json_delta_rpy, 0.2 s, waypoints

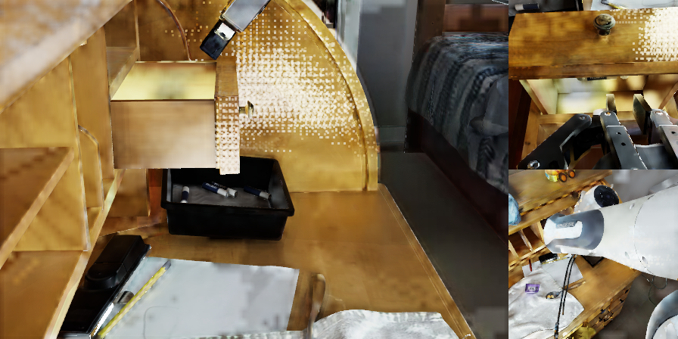R 666 -91 275, 59 19 -78, -29 96 1, 17. Camera 440 544 396, 26 -89 -37, -96 -28 0

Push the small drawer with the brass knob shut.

{"arm": {"position": {"x": -36.6, "y": -5.2, "z": -1.1}, "rotation": {"roll": -0.2, "pitch": -1.8, "yaw": 1.0}, "grip": 0.00}}
